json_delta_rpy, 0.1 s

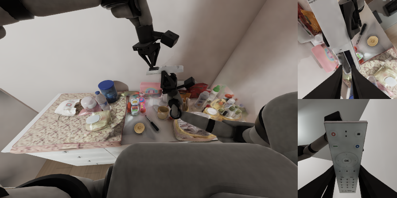R 421 -9 415, 6 43 90, 96 -26 6, 37. L 434 45 439, 4 -24 -97, -82 55 -17, 15. Base. Camera 65 60 604, 70 0 -72, 0 -100 1

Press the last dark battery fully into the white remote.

{"right": {"grip": 0.00}, "left": {"grip": 0.00}}
